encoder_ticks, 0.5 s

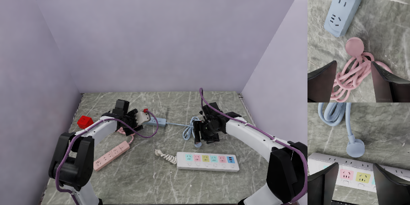R joints 18 95 67 -43 -2 15, 316 -184 79, 30 15 -94, 8 -99 -13, 61. L joints -14 103 68 -21 17 56, 418 179 69, 45 -41 -79, -88 -34 -33, 60. Camera -74 60 823, 66 0 -75, 0 -100 0
2253,3128,2814,1559,2022,2220,61,1892,3222,2821,1808,2240,2681,60

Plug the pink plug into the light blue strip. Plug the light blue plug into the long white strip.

2255,3130,2816,1551,2021,2220,61,1891,3223,2826,1803,2240,2684,60
